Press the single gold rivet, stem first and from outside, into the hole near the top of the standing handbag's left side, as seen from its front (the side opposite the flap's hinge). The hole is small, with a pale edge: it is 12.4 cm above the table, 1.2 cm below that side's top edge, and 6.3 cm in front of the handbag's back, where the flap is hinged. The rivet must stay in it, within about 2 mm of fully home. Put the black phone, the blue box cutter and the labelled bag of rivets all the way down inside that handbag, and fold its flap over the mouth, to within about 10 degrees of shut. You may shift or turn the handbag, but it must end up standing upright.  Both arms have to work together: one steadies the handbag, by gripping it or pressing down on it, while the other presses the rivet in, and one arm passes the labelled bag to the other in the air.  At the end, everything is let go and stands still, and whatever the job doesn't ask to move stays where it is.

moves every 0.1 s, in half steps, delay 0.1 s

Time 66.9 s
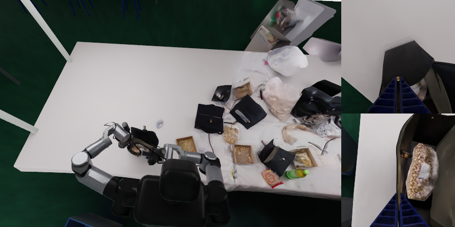C563 R456805314436577509513499599006e561752293 L420801337495600504565500576007e388708285

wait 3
L500500500500500500514
L500500500500500500508
L499500502
L498500504
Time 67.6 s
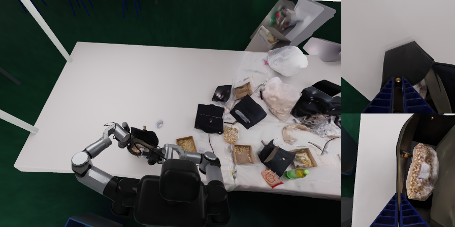C563 R456805314436577509513499599006e561752293 L420801337495600504565500576015e388708285

L495500504
L495498506
L495498506
L495498506
